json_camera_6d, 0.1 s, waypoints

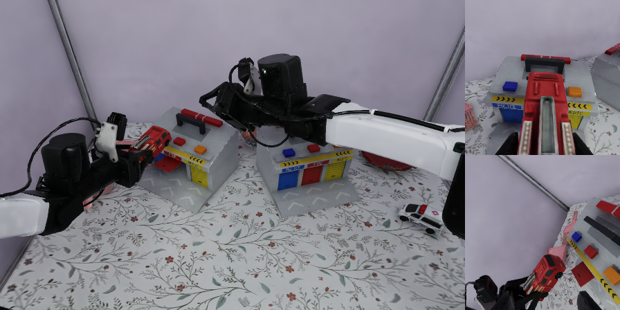R -42 -106 682, -79 -16 60, 54 30 79, 51. L -212 -6 719, 45 -39 80, 89 26 -37, 41. Camera 657, -1 -77 -64
{"right": {"position": [-0.042, -0.106, 0.682], "rotation": [0.306, -0.939, 0.155, 0.539, 0.305, 0.785], "gripper": 0.051}, "left": {"position": [-0.212, -0.006, 0.719], "rotation": [0.062, -0.883, -0.465, 0.891, 0.260, -0.373], "gripper": 0.041}}

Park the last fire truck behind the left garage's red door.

{"right": {"position": [-0.042, -0.116, 0.725], "rotation": [0.200, -0.972, -0.123, 0.591, 0.020, 0.806], "gripper": 0.050}, "left": {"position": [-0.252, 0.057, 0.717], "rotation": [0.260, -0.933, -0.249, 0.855, 0.342, -0.390], "gripper": 0.000}}
